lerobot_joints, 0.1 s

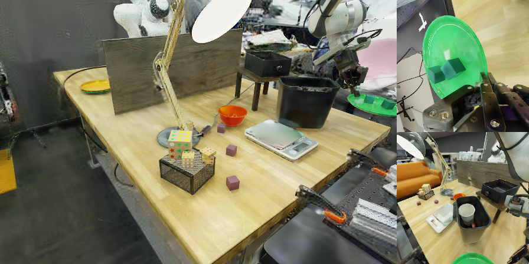R joints -27 45 -21 -90 0 94 62, 334 -403 114, -59 27 -76, 72 -25 -65, 4. Camera 35 587 423, 68 -54 -49, -61 -79 1
{"j1.pos": -27.3, "j2.pos": 45.2, "j3.pos": -20.7, "j4.pos": -89.6, "j5.pos": -0.1, "j6.pos": 94.5, "j7.pos": 61.7, "grip.pos": 4}

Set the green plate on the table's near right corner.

{"j1.pos": -29.5, "j2.pos": 56.7, "j3.pos": -19.6, "j4.pos": -74.0, "j5.pos": 2.1, "j6.pos": 89.5, "j7.pos": 64.8, "grip.pos": 0}
